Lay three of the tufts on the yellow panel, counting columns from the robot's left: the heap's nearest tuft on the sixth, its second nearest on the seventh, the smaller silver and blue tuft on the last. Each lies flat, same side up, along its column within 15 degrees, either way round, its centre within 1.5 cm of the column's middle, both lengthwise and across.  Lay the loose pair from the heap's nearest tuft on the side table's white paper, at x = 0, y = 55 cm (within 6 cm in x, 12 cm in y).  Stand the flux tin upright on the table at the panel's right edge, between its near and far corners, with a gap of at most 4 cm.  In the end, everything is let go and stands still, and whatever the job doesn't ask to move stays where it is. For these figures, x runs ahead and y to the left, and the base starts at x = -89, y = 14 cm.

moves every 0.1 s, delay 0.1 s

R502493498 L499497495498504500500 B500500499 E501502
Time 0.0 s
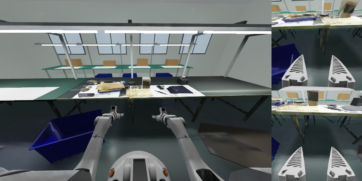C527 R562665410500565576600497503119e552604264 L447659414499562579600502499119e434603266 E500527

R503486497 L498494490496508500500
R507472492 L495488481492515501485
R510461489500500501500 L493482474489521502486
R512451487 L486477470487524505483
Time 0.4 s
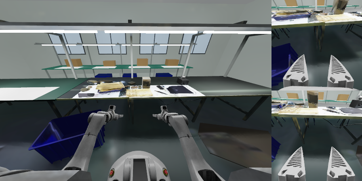C527 R564654408500565576600497503119e554605264 L448656406516570569597500477103e421597269 E500527

R513446485 L483475467487526506489
R514443486500500501500 L479473467488527508483
R514442488505500502500 L476473468488527510489
R508463494501500501500 L479481485494515507500
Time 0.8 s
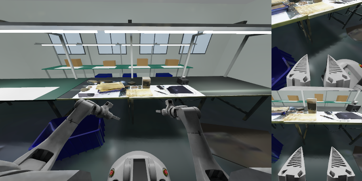C527 R570631403499562578600499503119e560605266 L447649389534584542580498440079e397577277 E500527

R506473491496500500500e581487519 L478477489496514508488
R515464488494501499500e590479526 L491479471491524509488
R520457487495502498500e582477526 L481469472492527512483
R522454485496502499500e571476524 L478465476495527513489
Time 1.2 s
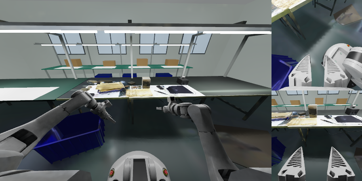C527 R568625401496563577600501504119e575602268 L441642374532593517553497416057e387552285 E500527

R521462486497502499500e561478517 L480465478497527513483e490443511
R518471489498501498500e550481510 L484466476497527513488e494448509
R516482494e539484504 L485461479500527513483
R512492500 L486463479501528514489
